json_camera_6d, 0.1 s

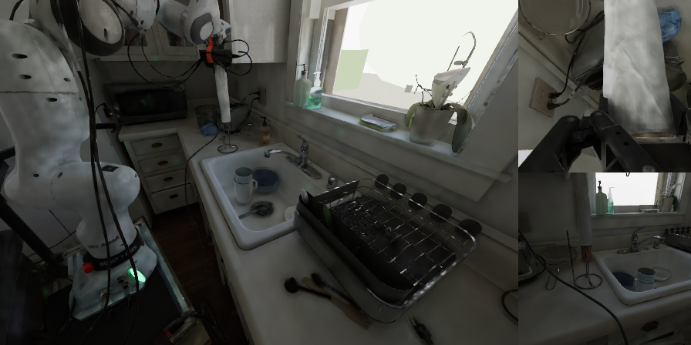R -198 -517 932, -3 28 96, -100 8 -5, 56. Camera 501, 0 -84 -54
{"arm": {"position": [-0.198, -0.517, 0.932], "rotation": [0.086, 0.958, -0.274, -0.996, 0.076, -0.049], "gripper": 0.056}}

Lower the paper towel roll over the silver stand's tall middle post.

{"arm": {"position": [-0.202, -0.479, 0.952], "rotation": [0.080, 0.962, -0.261, -0.996, 0.065, -0.066], "gripper": 0.056}}
